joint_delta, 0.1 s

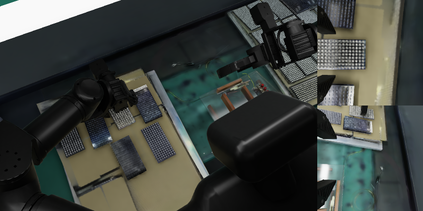R joints -112 -101 106 -144 -154 33 -55, 331 -228 221, 39 32 -86, 0 -94 -35, 80. L joints 83 140 68 -100 157 23 63, 467 108 64, 14 0 -99, -3 -100 -1, 80. Camera 24 212 1000, 37 -22 -90, -52 -86 0

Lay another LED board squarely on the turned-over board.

R500500500500500500500501 L477522520484535491534501
